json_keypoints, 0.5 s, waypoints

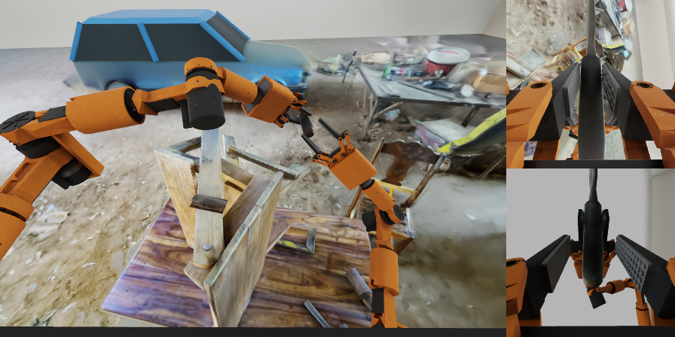R 556 -158 756, 41 72 56, 0 62 -79, 51. L 593 -131 776, 54 -66 -52, 0 -62 79, 24. Base. Camera 53 1 1061, 75 0 -66, 0 -100 0
{"right": {"points": [506.8, -244.3, 688.2, 556.3, -179.9, 783.3, 556.1, -136.3, 727.7]}, "left": {"points": [528.3, -51.2, 838.1, 592.8, -144.5, 793.0, 592.9, -117.0, 758.1]}, "base": [0.0, 0.0, 0.000]}

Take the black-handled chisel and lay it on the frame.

{"right": {"points": [506.8, -244.4, 688.3, 556.4, -180.4, 783.9, 556.0, -135.8, 727.1]}, "left": {"points": [530.2, -10.7, 872.1, 595.3, -96.2, 817.6, 595.4, -83.7, 801.8]}, "base": [0.0, 0.0, 0.001]}
